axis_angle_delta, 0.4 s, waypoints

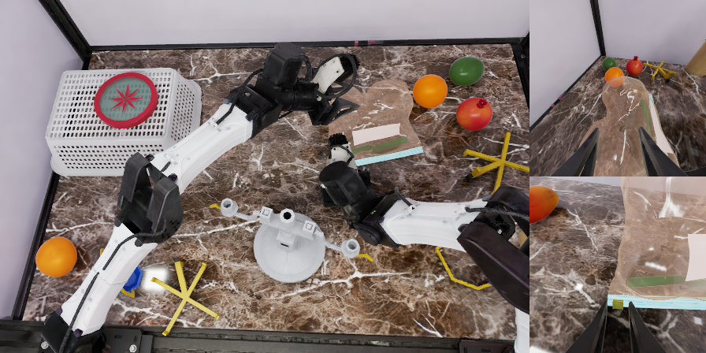R 382 -86 13, 76 17 -63, 23 -97 1, 27. L 501 -107 125, 26 -87 -41, -96 -30 1, 51. Camera -6 -5 850, 41 8 -91, 4 -100 -7

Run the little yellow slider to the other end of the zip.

right position: 0.0 -0.1 -0.1; rotation: -0.76 0.50 -0.42 0.4; gripper: 0.0
left position: -0.2 0.6 -3.0; rotation: 0.78 0.59 0.20 4.6; gripper: 5.0
